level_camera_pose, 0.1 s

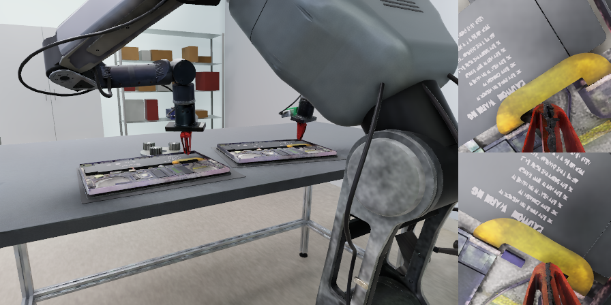R 264 199 1100, -14 98 13, 65 -1 76, 0. L -124 200 868, 1 98 19, 100 0 -8, 0. Camera 254, 0 23 97, 100 0 0
R566550525486598513565499576000 L469550467501598519600500492000

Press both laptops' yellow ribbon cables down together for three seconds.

R566550525486598513565500576000 L469551467501598519600501493000
